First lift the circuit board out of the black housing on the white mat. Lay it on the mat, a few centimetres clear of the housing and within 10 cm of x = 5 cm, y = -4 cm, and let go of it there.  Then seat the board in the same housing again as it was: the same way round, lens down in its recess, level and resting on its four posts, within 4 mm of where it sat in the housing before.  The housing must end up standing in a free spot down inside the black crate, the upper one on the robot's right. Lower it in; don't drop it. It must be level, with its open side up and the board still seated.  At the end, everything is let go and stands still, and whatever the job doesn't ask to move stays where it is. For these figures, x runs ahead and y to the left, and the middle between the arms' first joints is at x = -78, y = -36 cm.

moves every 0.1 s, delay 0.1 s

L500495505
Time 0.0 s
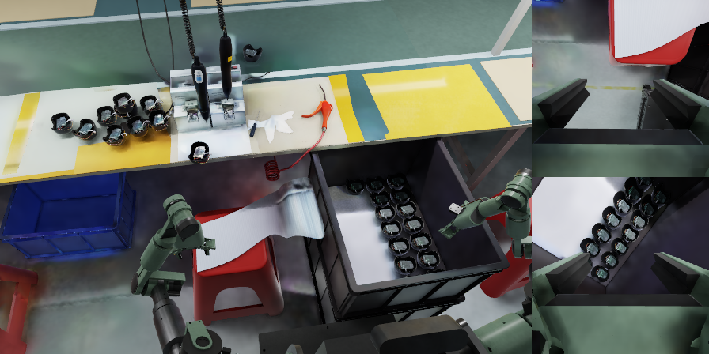C555 R660796406495596529567482572077e707778376 L440795374500600499599501515077e408770343

L501491511
L501479523e489468512
L500469533e487454517
L498461542
L499458546
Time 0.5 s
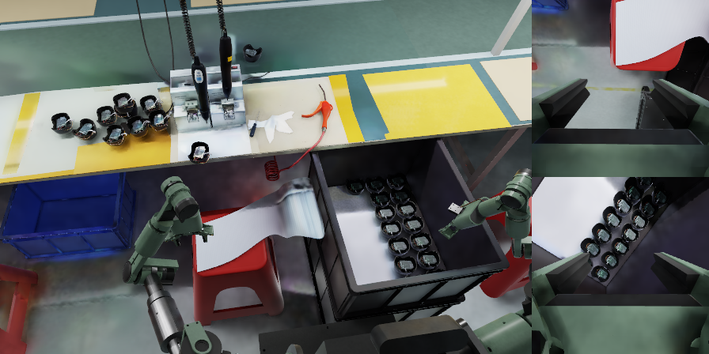C555 R660796406495596528567482572077e706778376 L438785385499600498599501516077e406757349

L500457547e508448524
L501457547e509445521
L499460548
L500463550
L500469552503501500500
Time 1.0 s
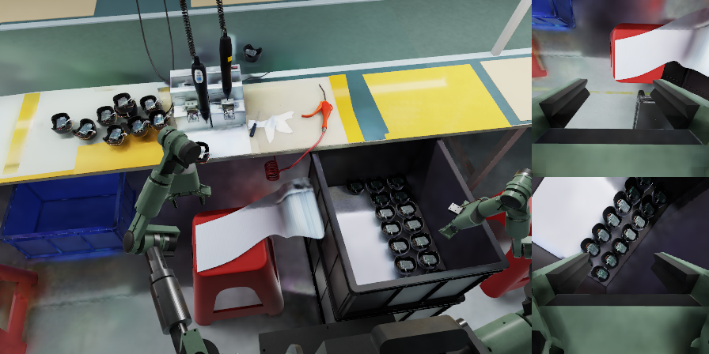C555 R660796406495596528567482572077e706778376 L437764409500600498599500516077e412733360

L500472553505503500500
L500479555512507500500
L501485558518510500500
L500495559518511501500
L499500560518511501500
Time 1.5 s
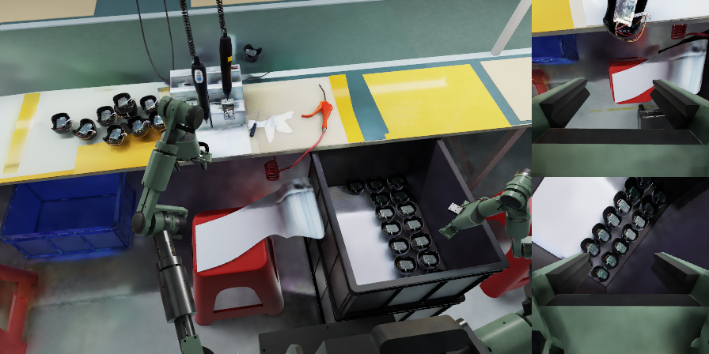C555 R660796406495596528567482572077e706778376 L437754438501599517600498503077e421718366

L500502551515509500500
L500503542512507500500
L501502528508505500500
L502501517505503500500
L502500508503502500500
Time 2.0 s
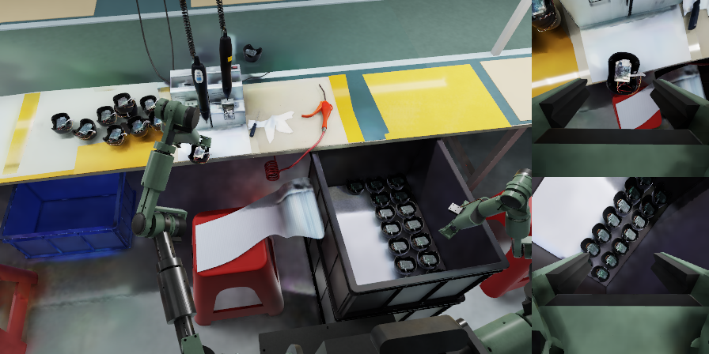C555 R660796406495596528567482572077e706778376 L436754460504592538599499490077e421720366

L502500502
L502500501
L502499501
L503499501
L503500501
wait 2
L504503505500505500460
L507506510500509500460
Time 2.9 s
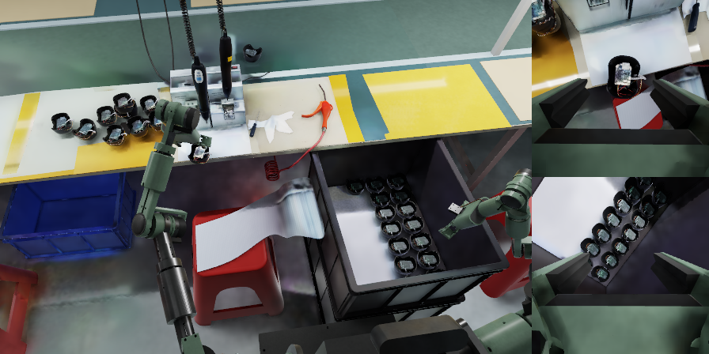C555 R660796406495596528567482572077e706778376 L436755461505592539599500487073e421721366

L505513508500506500462
L503518505500502500482
L501515502
L500509500500500500505
L500504500
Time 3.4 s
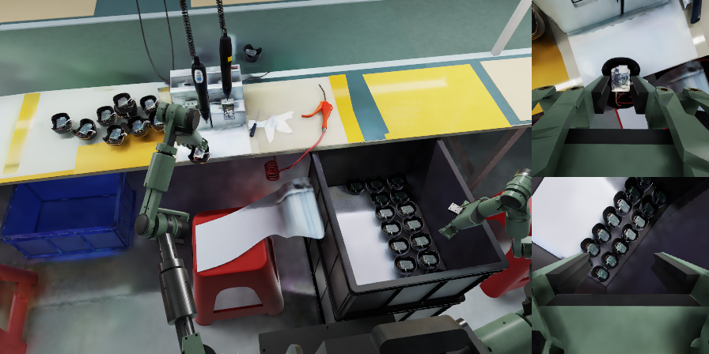C555 R660796406495596528567482572077e706778376 L438761464508592538598500480029e422723366

hold
hold
hold
L500507499
L499514498
L499517498
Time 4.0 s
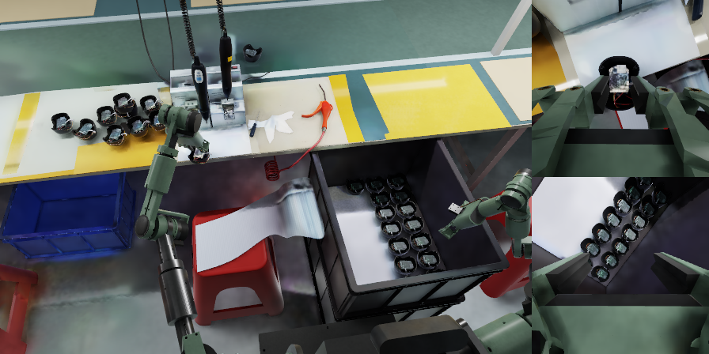C555 R660796406495596528567482572077e706778376 L438764464508592538598500480029e421725366

L500517499
L500513500
L500508500
L500504500
hold
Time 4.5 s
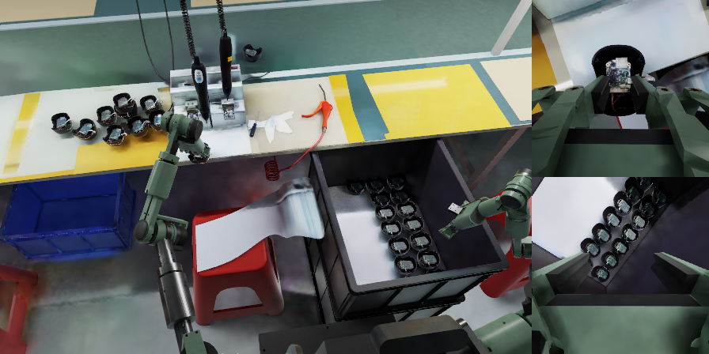C555 R660796406495596528567482572077e706778376 L438770463508592538598500480029e420730365

L500500500500500500495
L500500500500500500495
L500500500500500500495
L500500500500500500490
L500500500500500500490
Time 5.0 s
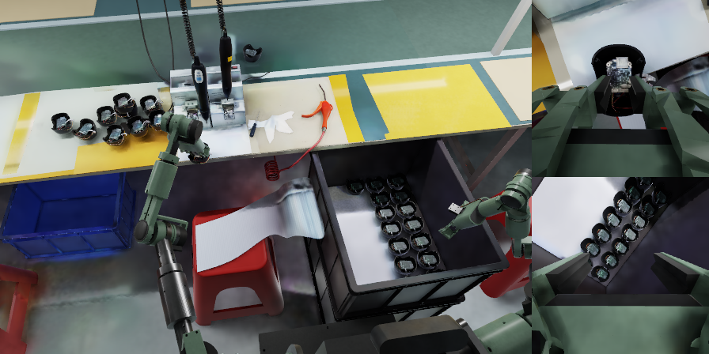C555 R660796406495596528567482572077e706778376 L438770463508592538598500480024e420730365

L500500500500500500492
L500500500500500500495
L500500500500500500495
L500500500500500500505
hold
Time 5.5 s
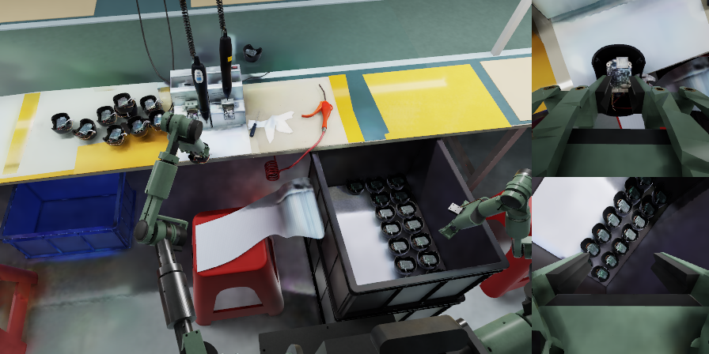C555 R660796406495596528567482572077e706778376 L438770463508592538598500480023e420729365

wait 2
L500495500
L500489500
L500477500
L500467500
L517469507500496500500
L533475513500492500500
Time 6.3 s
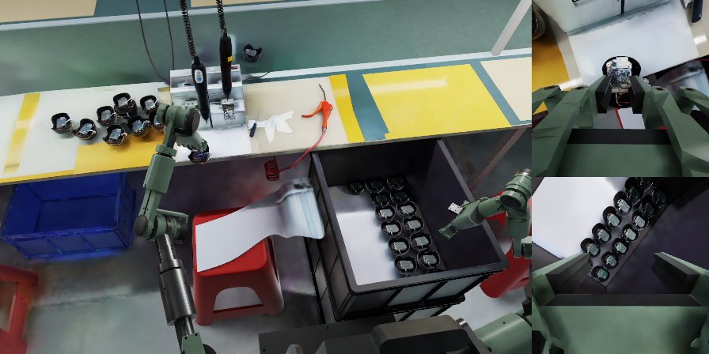C555 R660796406495596528567482572077e706778376 L438760464507592539598500482023e423723367

L550487518500489500500
L558497521500486500500
L552511518500488501500
L540522514500491501500
L520530508500496500500
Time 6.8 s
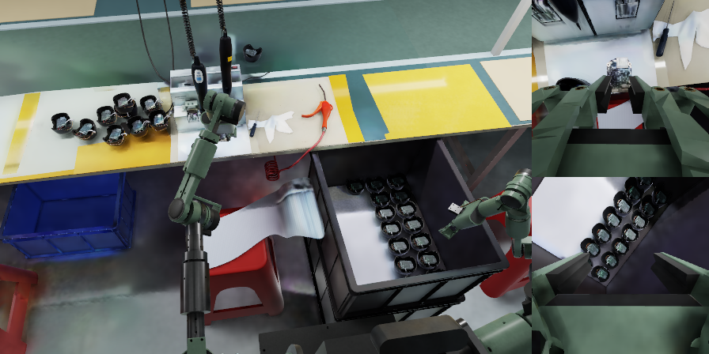C555 R660796406495596528567482572077e706778376 L464758473499592539600500503023e445716373

L506535502
L499527499
L499517499
L500510500
L500506501
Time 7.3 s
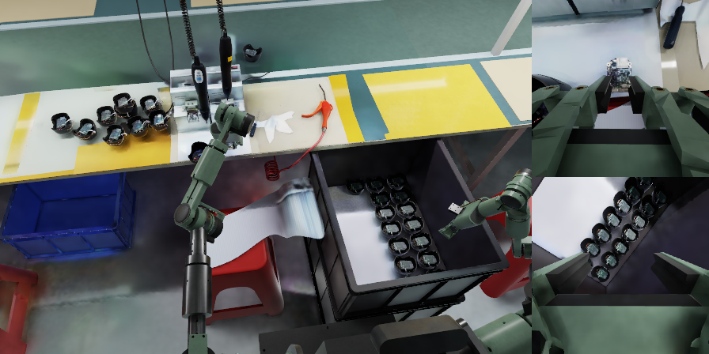C555 R660796406495596528567482572077e706778376 L466771474498592539600500505023e447724374

L500503500
hold
hold
hold
L500501500500500500521
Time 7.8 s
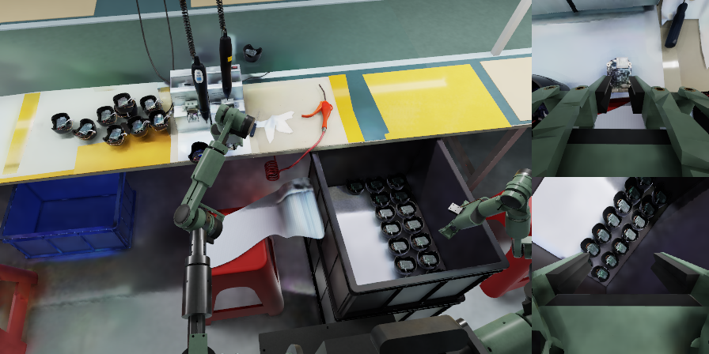C555 R660796406495596528567482572077e706778376 L466772474498592539600500505023e446725374

L500501500500500500521
L500500500500500500517
hold
hold
hold
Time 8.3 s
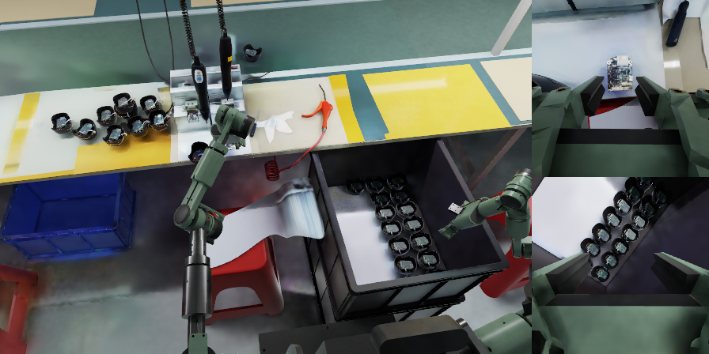C555 R660796406495596528567482572077e706778376 L466773474498592539600500505043e446725374

hold
L500493500
L500486500
L500484500
L500486500
L500492500
L500497500
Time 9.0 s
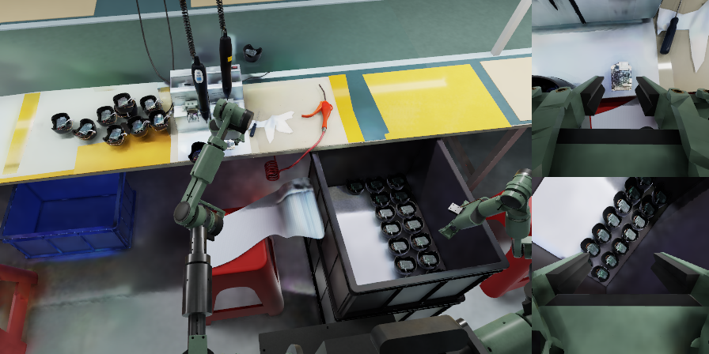C555 R660796406495596528567482572077e706778376 L465767474498592539600500506043e447722374

hold
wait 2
L500505501500500500495
L500510502500500500495
L500512501500500500495
L500511500500500500495
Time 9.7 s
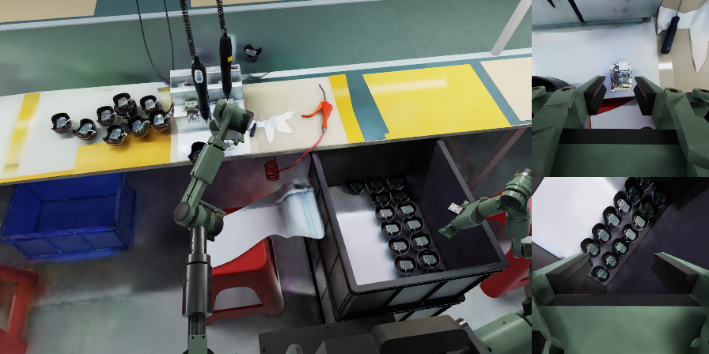C555 R660796406495596528567482572077e706778376 L466768475498592539600500506039e447722374

L500509500
L500506500
L499503500
hold
L500500501500500500495
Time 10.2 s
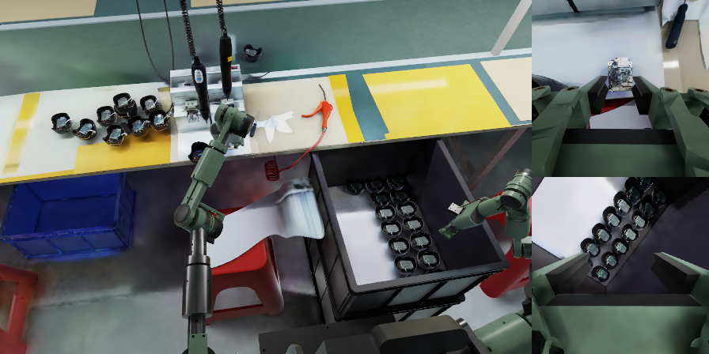C555 R660796406495596528567482572077e706778376 L466772474498592539600500505034e447725374

L500500501500500500495
L500499500500500500490
L500500500500500500490
L500500500500500500490
L500500500500500500491
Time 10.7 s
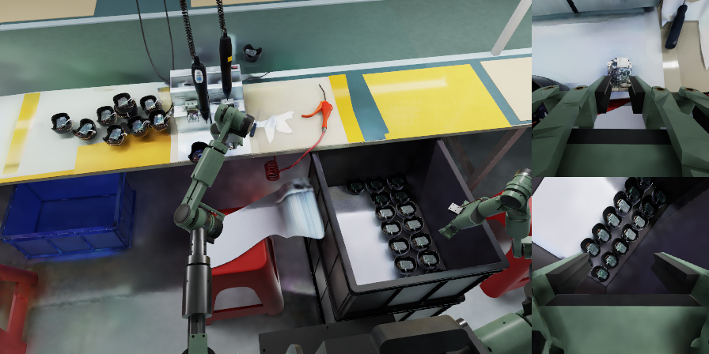C555 R660796406495596528567482572077e706778376 L466772475498592539600500505024e447725374

L500500500500500500495
L500500500500500500495
L500500500500500500495
L500500500500500500505
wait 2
L500492500
L500484500
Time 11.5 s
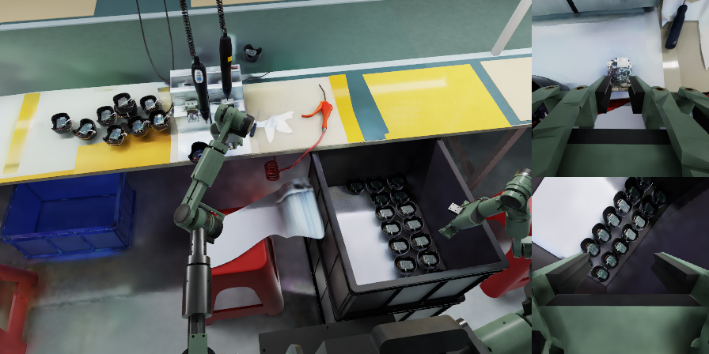C555 R660796406495596528567482572077e706778376 L466772475498592539600500505023e446724374

L497467499
L494455497
L477464488502506500500
L459479480504512500500
L444493474503513500500
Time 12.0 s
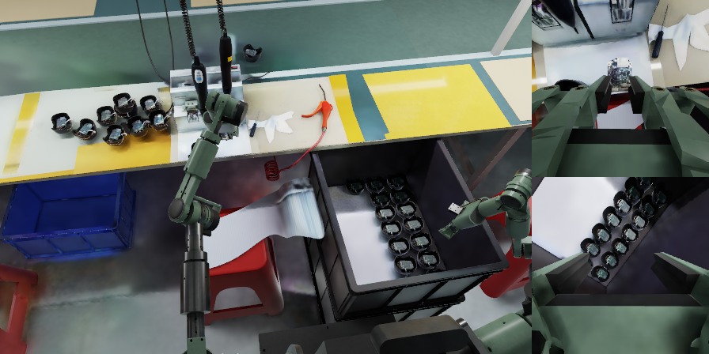C555 R660796406495596528567482572077e706778376 L460755471501591541600500498023e442717372

L443498472503513500500
L456504479503510500500
L468509485502507500500
L485510492501503500500
L496511498
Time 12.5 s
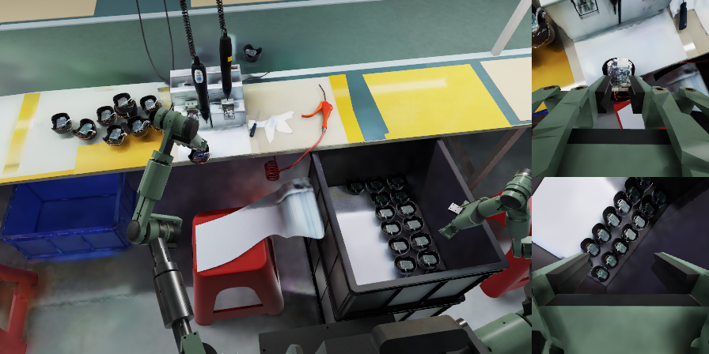C555 R660796406495596528567482572077e706778376 L438756460508589544598501480023e416726363

L500506500
L500502500
hold
hold
L502504506
L504508512
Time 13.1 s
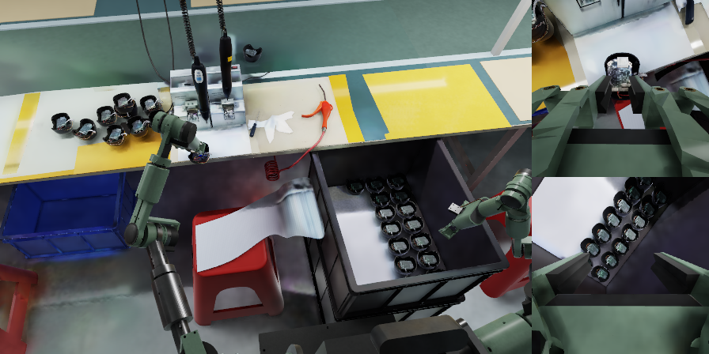C555 R660796406495596528567482572077e706778376 L437759461508589545598501480023e414728362

L504514509
L502518504
L500515501
L500508500
L500503500
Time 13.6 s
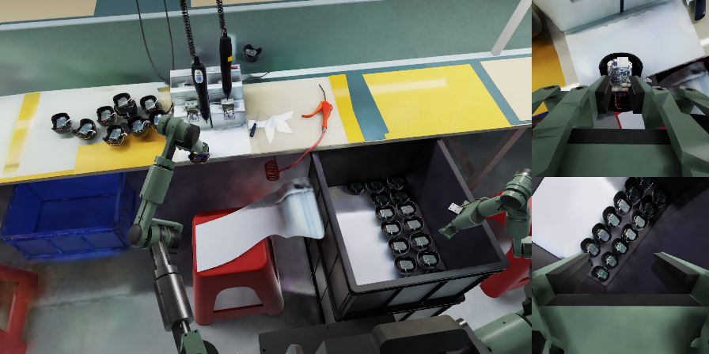C555 R660796406495596528567482572077e706778376 L438766463508589544598501480023e416731363

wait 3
L500501500
L500502499
L500503499
L500503500
L500502500
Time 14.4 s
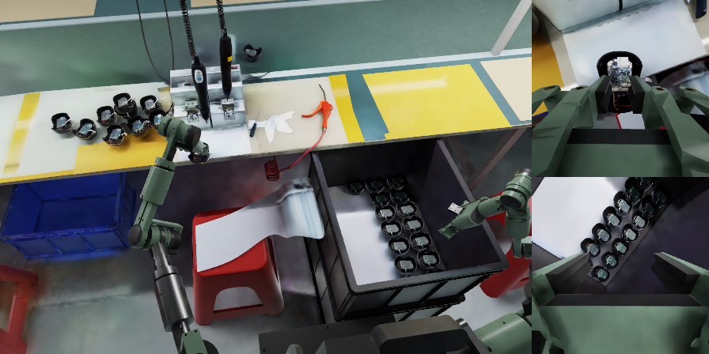C555 R660796406495596528567482572077e706778376 L438766463508589544598501480023e415732363

L500502499
L500502499
L500503500
L500503500
L500502500
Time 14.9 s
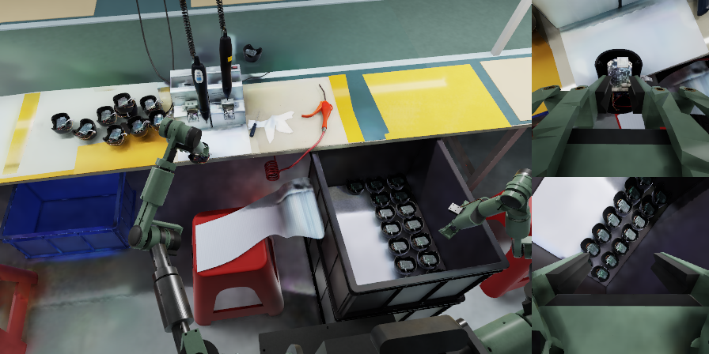C555 R660796406495596528567482572077e706778376 L438768463508589544598501480023e415733362

L500502500
L500502500
L500503500
L500503500
hold
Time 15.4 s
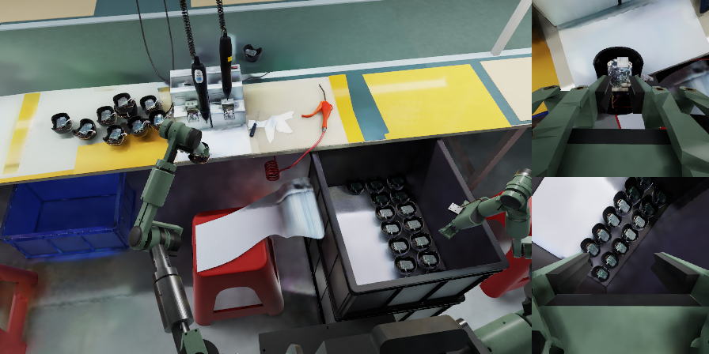C555 R660796406495596528567482572077e706778376 L439769463508589544598501480023e415733362

L500501500
L500502500
L500503500
L500503500
L500500500
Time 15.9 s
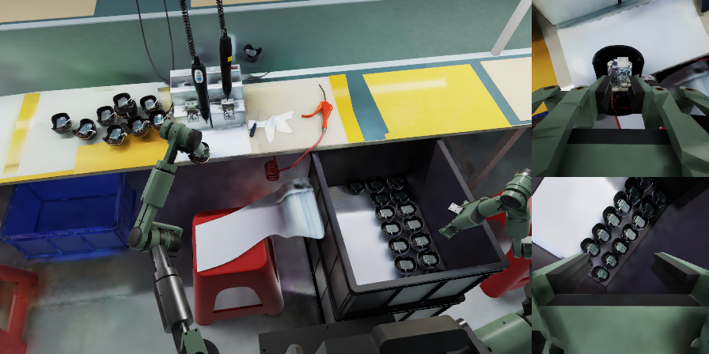C555 R660796406495596528567482572077e706778376 L439770463508589545598501480023e415734362

L500500500
hold
hold
L500500500500500500514
L500500500500500500506
hold
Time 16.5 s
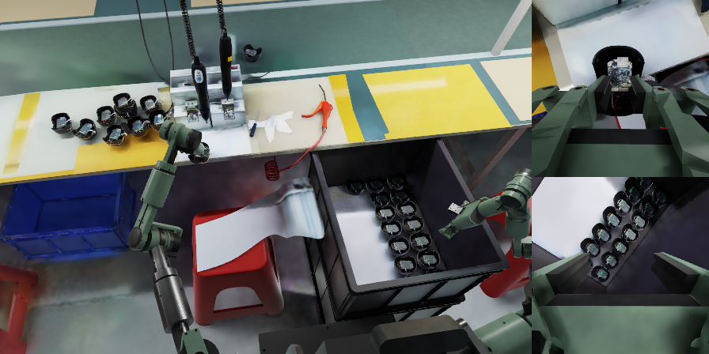C555 R660796406495596528567482572077e706778376 L439770463508589545598501480025e415734362

hold
hold
hold
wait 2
L500494500
L500488500
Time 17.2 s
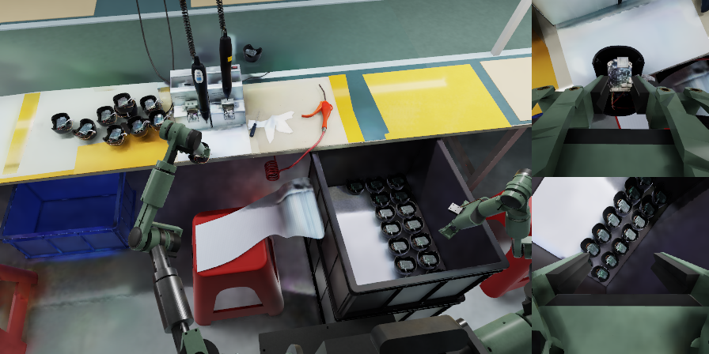C555 R660796406495596528567482572077e706778376 L439769463508589545598501480030e414735362

L500483502505500499510
L501481504510500497510
L499485507517500496529
L499489509522500495523
L498497507520500495531
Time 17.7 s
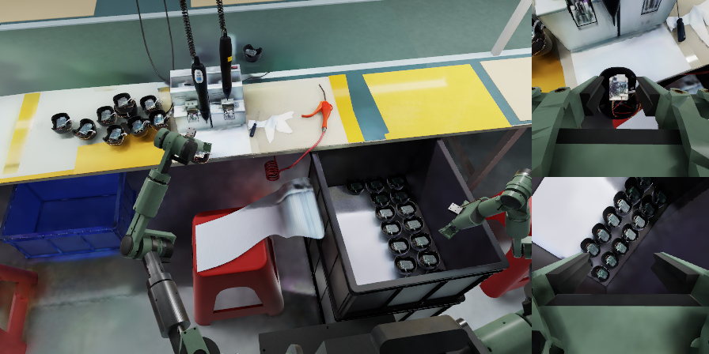C555 R660796406495596528567482572077e706778376 L440761466512578561598500480050e408739357

L498501506517500496518
L499509504509500498512
L499516503
L500511502
L499506500
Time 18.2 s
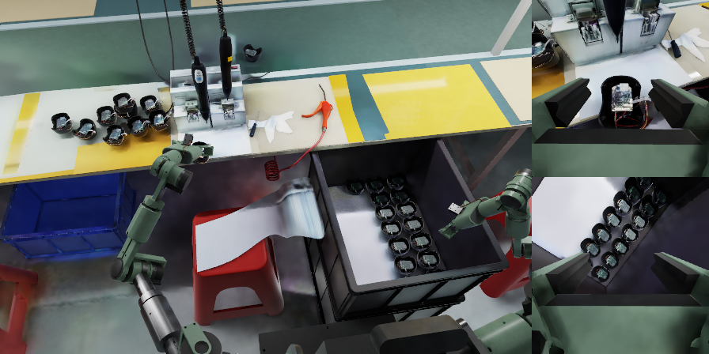C555 R660796406495596528567482572077e706778376 L439762469515564575598500480074e400752347

L500503500
hold
hold
hold
L501506500
L502511500
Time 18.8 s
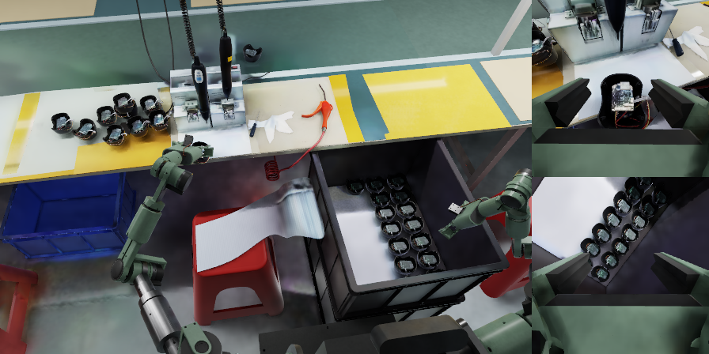C555 R660796406495596528567482572077e706778376 L438764469515564575598500480074e400753346

L502517500
L501519500
L500518499
L500516499
L500512500
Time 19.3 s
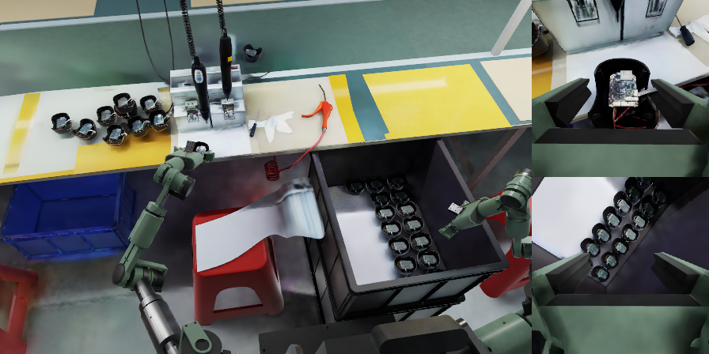C555 R660796406495596528567482572077e706778376 L439772469515564575598500480074e400757344

L500508500
L500504500500500500495
L500501500500500500495
L500500500500500500495
L500500500500500500490
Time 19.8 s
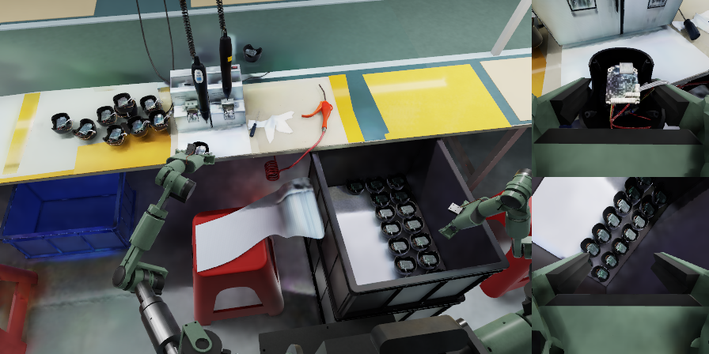C555 R660796406495596528567482572077e706778376 L439775469515564575598500480070e400759343

L500500500500500500490
L500500500500500500490
L500500500500500500495
L500500500500500500495
L500500500500500500495
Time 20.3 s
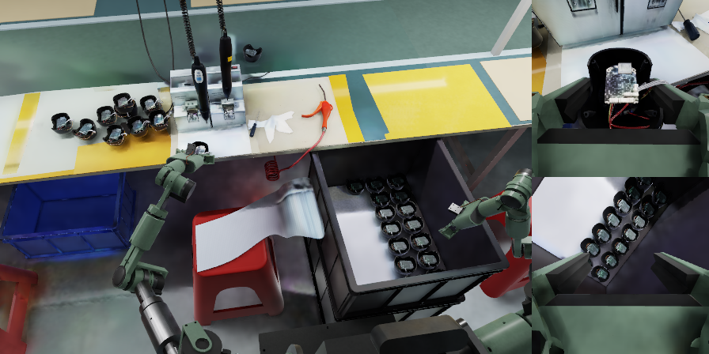C555 R660796406495596528567482572077e707778376 L439775469515564575598500480067e400759343

L500500500500500500505
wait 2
L500492500
L500484500
Re514490500 L505469498
Re519487499 L510459496
L530468488501504500500
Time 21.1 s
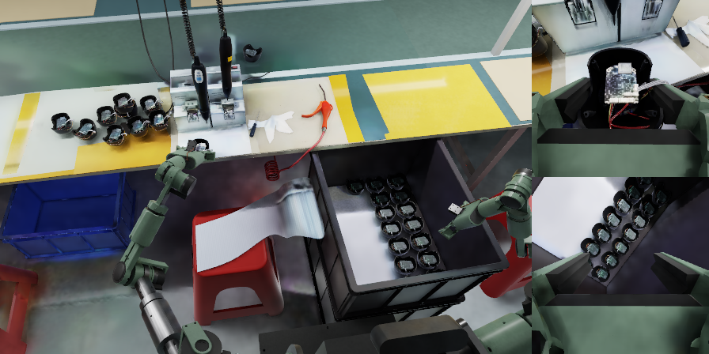C555 R660796406495596529567482572077e709777376 L441767468515565575598500480067e401756346

L548483479501507500500
Re516487499 L557494474500508500500
Re520484499 L560498473500508500500
L561499472500508500500
L561499472500507500500
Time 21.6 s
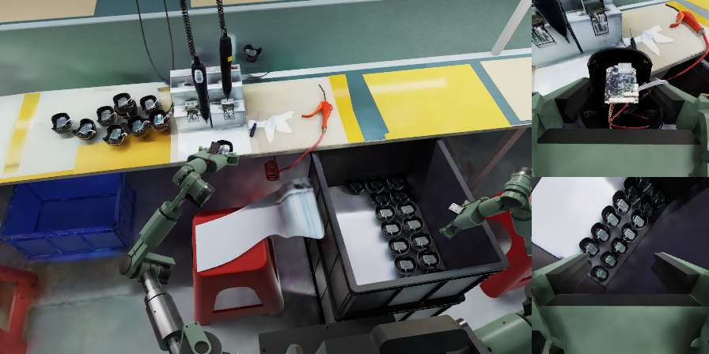C555 R661796406496596529567481572077e714773375 L466760456524564573595500469067e406755350

L562498473500507500500
Re515487499 L562498473500508501500
Re516486499 L562498472500508501500
L562498472500508500500
L562498472500508500500
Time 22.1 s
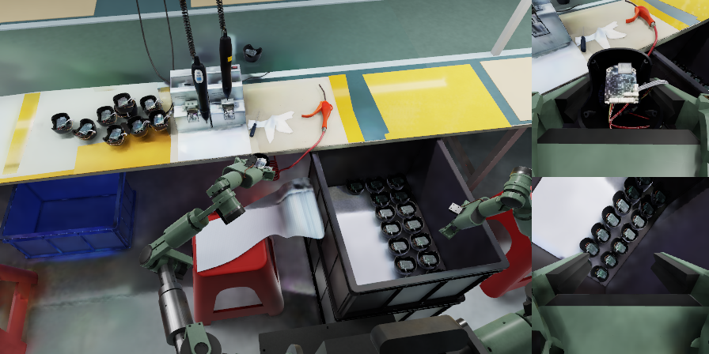C555 R661796406496596529567481572077e717770375 L495760443532565569591500458067e417756357

L562498472500508500500
L562497472501508500500
Re510490499 L562497472501508500500
Re510490499 L562498472500508500500e545501513
L562498472500507500500e547500511
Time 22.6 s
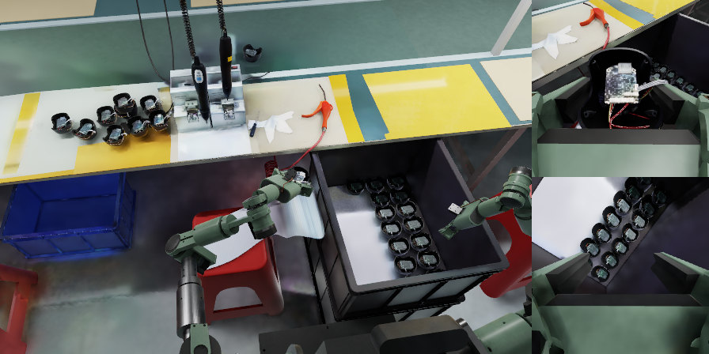C555 R660796406495596529567482572077e719768375 L531759427543564563583500444067e438756365

L562501474500507500500
L561505475500508500500
L559513478500506500500
L558518481500504500500
R501492498501499503490 L557525485
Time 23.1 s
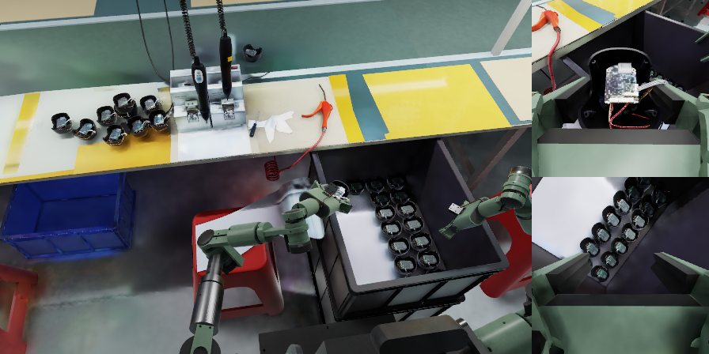C555 R660796406495596529567482572077e720767375 L560761416549564558576500435067e458756369

R502483496501498505490e515488495 L556530487
R504470492502498509474e521484491 L554536489
R505461490503497512482 L553538490
R506459490503496512473 L546533492
R505460490502496512486 L538527493e520496497
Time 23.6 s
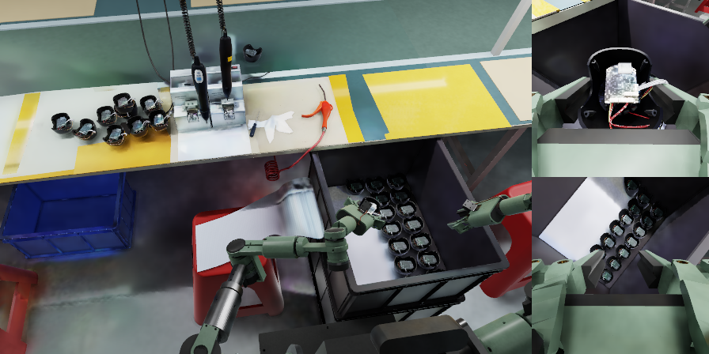C555 R662782403480593532566489574044e728761371 L591779409550564557575500434067e480762364

R504471492501498509485 L525518495e510489503
R503482495501499506500 L515510498
R501492497 L507504500
R500498499 L502501500
hold
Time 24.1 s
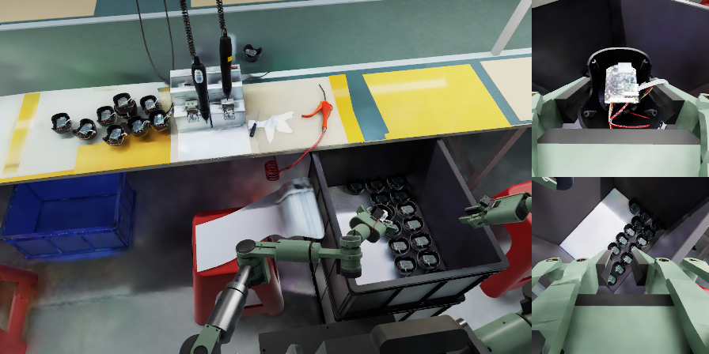C555 R663771400468589533565495576027e734758366 L600787408550565557575500434067e486761363

hold
R502499500e503497499
R507498500500503500500e510494492
R514497501499506500500e519488484
R520494502499508501500e527481475
R525491503499510501500e533472467
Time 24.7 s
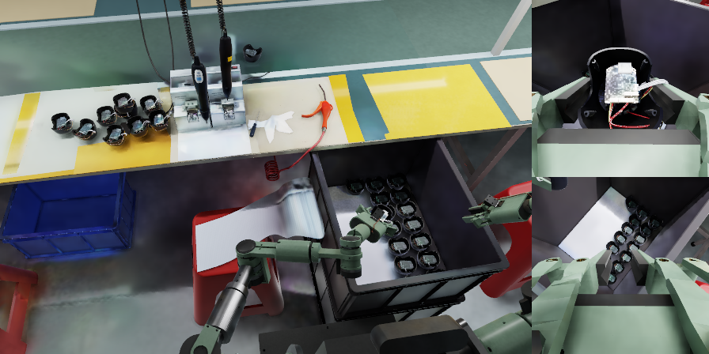C555 R667770400469589534569496573027e740753361 L600787408550565557575500434067e486761363

R529487504499511500500e535461462
R529481505500512499500e534449460
R526476507501512498500e529438460
R520472510502510497500e521427464
R511469514503508495500e511418471
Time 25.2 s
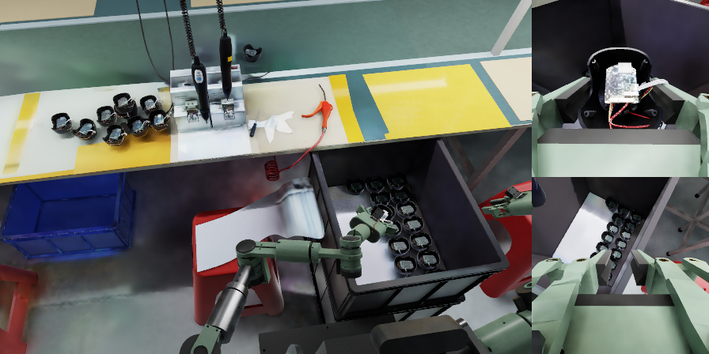C555 R680760404477588541582495557027e754729343 L600787408550565557575500434067e486761363

R499469517503506494500e498411481
R484473519502503494500e484409494
R468475522502500495500e471411505
R452486522500496495500e458417518
R439498520498494496500e447427530
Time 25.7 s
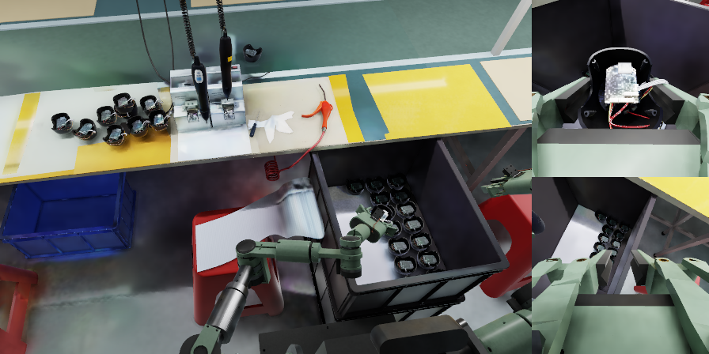C555 R672745414486588546584486552027e749686338 L600787408550565557575500434067e486761363

R428510516497492497500e439439538
R422523509495491498500e434454544
R419533500494490500500e433468547
R421540492493490501500e435481546
R427542486492491501500e439492543
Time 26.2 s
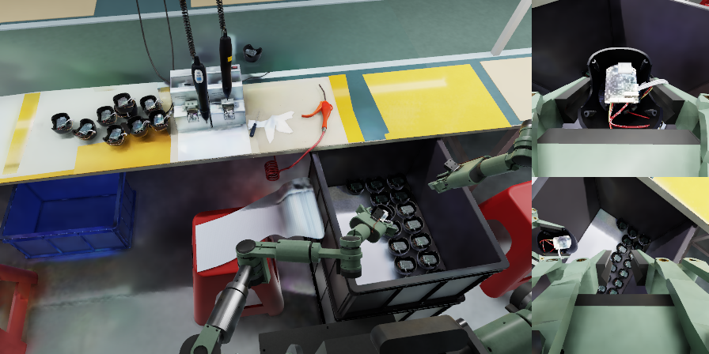C555 R633753420481591538575488565027e719660358 L600787408550565557575500434067e486761363

R436540483492492502500e446499538
R449535482492494502500e457504530
R463526484494496501500e468505522
R478516489497498501500e481504512
R492506495e493501504
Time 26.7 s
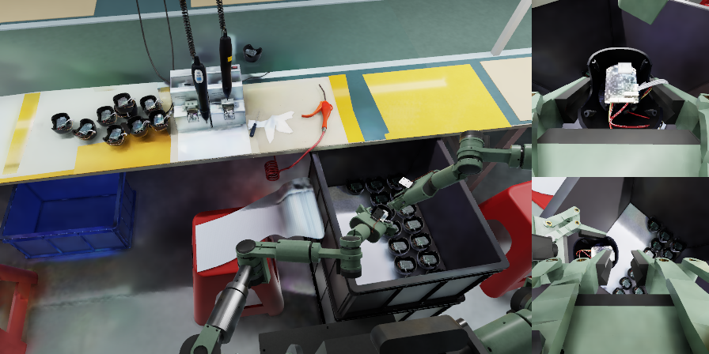C555 R605770412475594524568499574027e696659374 L600787408550565557575500434067e486761363

hold
hold
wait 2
R499507503
R498514506
R499519504
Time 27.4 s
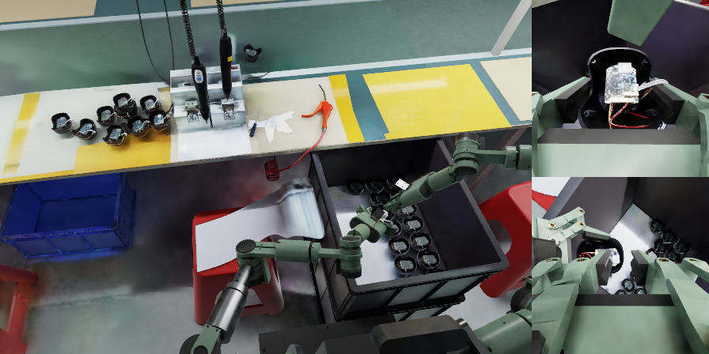C555 R604772412474594524567500574027e694660375 L600787408550565557575500434067e486761363

R500521502
R500516501
R500510500
R500504500500500500492
R500501500500500500492
